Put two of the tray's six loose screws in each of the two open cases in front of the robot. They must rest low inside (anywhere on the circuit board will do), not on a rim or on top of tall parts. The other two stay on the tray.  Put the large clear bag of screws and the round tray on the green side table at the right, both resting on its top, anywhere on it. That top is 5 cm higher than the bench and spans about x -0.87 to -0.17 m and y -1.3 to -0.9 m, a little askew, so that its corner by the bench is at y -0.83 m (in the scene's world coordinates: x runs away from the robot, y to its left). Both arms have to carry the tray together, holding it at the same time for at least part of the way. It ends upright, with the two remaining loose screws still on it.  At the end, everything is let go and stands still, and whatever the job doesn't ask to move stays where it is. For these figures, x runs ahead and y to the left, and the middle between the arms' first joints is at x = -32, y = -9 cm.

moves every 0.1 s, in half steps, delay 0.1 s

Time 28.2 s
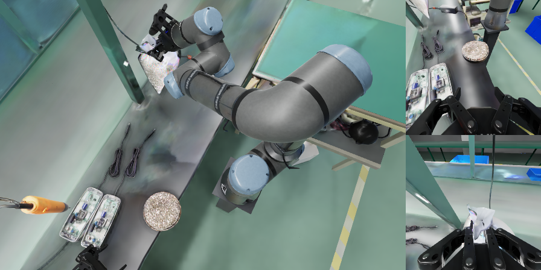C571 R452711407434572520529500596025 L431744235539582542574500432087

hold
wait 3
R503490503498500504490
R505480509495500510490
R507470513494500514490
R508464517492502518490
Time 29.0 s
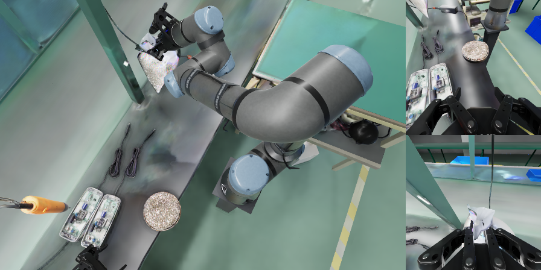C571 R452709407432571520529501596025 L431744235539582542574500432087

R509462519492502521490
R509462519492502521490
R509460519491502522490
R509460519491502522490
R509462519492502521490
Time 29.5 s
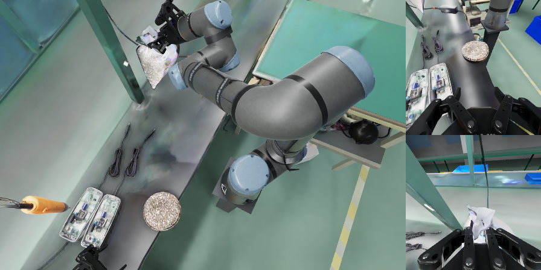C571 R454703410425564518530507595025 L431744235539582542574500432087

R508464517492502521490
R505474514495500515490
R504484510495500510490
R503492506497500506490
R501498504
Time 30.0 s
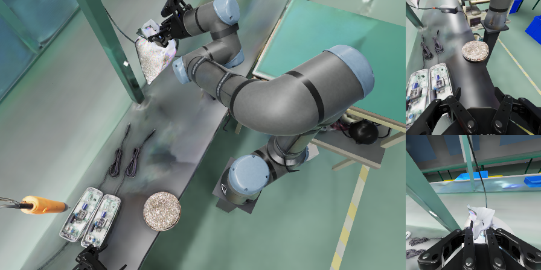C571 R455698412420558517529513595024 L431744235539582542574500432087

hold
hold
hold
hold
hold
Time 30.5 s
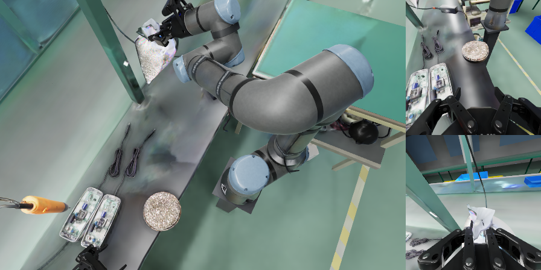C571 R455698413419557516529514595024 L431744235539582542574500432087

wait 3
R507500504
R529500522500506500490
R566500547500514500490
R612500579500524500490
R662500606500534500490
R714500626501544499490
R681500602501536499490
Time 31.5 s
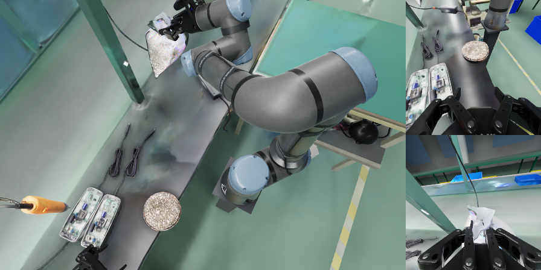C571 R464698419421557522535514592024 L431744235539582542574500432087

R720500606500542500490
R761500603500548500490
R718500581499540499490
R766500577499548499490
R699500552499534499490
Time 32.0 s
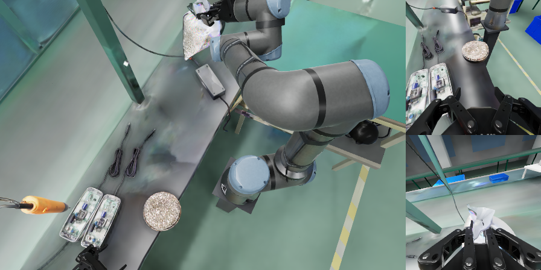C571 R500697438429557541557514581024 L431744235539582542574500432087

R756500548500544500490
R807500536500552500490
R758500524500544500490
R804502506500550500490
R724502496500536500490
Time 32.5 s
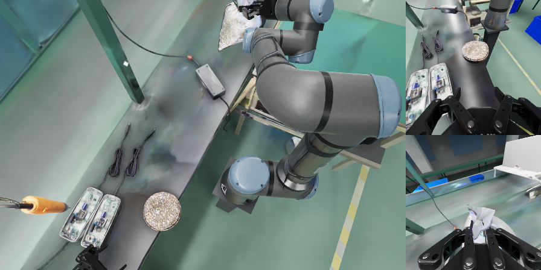C571 R539697445440557556575514565024 L431744235539582542574500432087

R768502476500544500490
R703500477500534500490
R751500455500542500490
R782500430500548500490
R731500437500540500490
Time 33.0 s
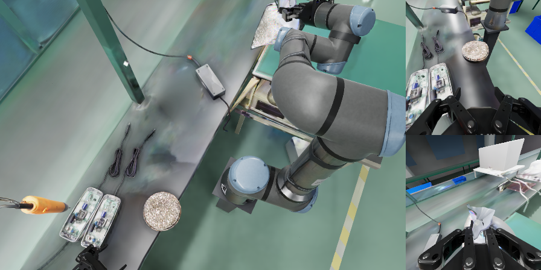C571 R572697443452557566585514550024 L431744235539582542574500432087

R752500415500544500490
R750500398500544500490
R697500415500534500490
R694502403500534500490
R676502401500532500490
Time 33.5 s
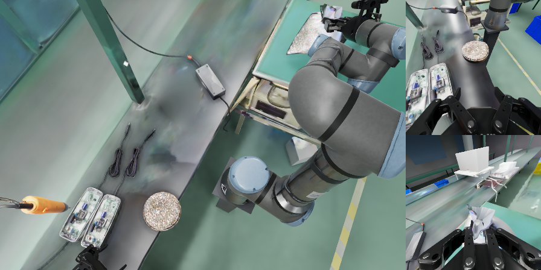C571 R613697430470557576595514528024 L431744235539582542574500432087

R657502405500528500490
R624500422500524500490
R582500445501516501490
R548500466500510503490
R525500482
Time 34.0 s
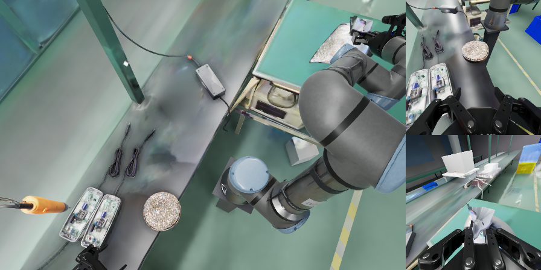C571 R634698418481557580598514514024 L431744235539582542574500432087

R512500492
R504500496
hold
hold
hold
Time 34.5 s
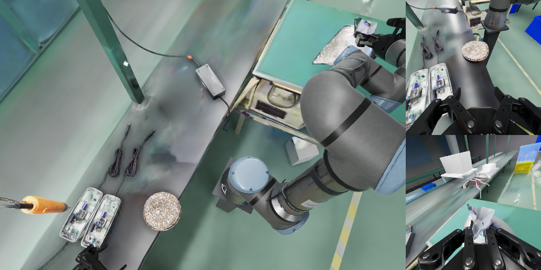C571 R637697416481557580598515513024 L431744235539582542574500432087

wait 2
R499508501492498491490
R500516500485498484490
R500526500475496474490
R501532499469496466490
R500534506467496471490
R500534514467498476490
